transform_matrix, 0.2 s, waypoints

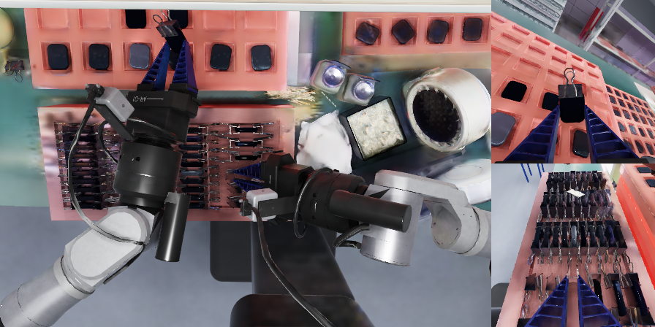R 191 106 127, -1 81 -59, 100 1 1, 14. L 412 201 197, 95 -15 -29, 2 -86 52, 34. Camera 368 92 788, -22 0 -97, 1 -100 0
right matrix: -0.014 1.000 -0.007 0.191 0.587 0.014 0.810 0.106 0.810 0.007 -0.587 0.127; gripper: 0.014
left matrix: 0.320 0.024 0.947 0.412 0.495 -0.856 -0.146 0.201 0.808 0.516 -0.286 0.197; gripper: 0.034

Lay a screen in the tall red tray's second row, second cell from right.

right matrix: -0.011 1.000 -0.006 0.192 0.587 0.012 0.810 0.106 0.810 0.006 -0.587 0.127; gripper: 0.000
left matrix: 0.319 0.024 0.947 0.412 0.496 -0.856 -0.145 0.201 0.807 0.516 -0.286 0.197; gripper: 0.020
